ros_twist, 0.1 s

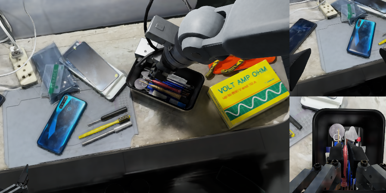R 488 -23 79, 18 29 -94, 85 -53 -1, 10. L 298 340 148, 79 -20 -58, -25 -97 -1, 98. Camera 117 55 956, 33 -6 -94, -17 -99 0

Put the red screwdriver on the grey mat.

right_twist: {linear: {x: 0.006, y: -0.031, z: -0.004}, angular: {x: -0.01, y: 0.00, z: -0.04}}
right_gripper: {position: 0.010}
left_twist: {linear: {x: 0.000, y: 0.000, z: 0.000}, angular: {x: 0.00, y: 0.00, z: 0.00}}
left_gripper: {position: 0.098}
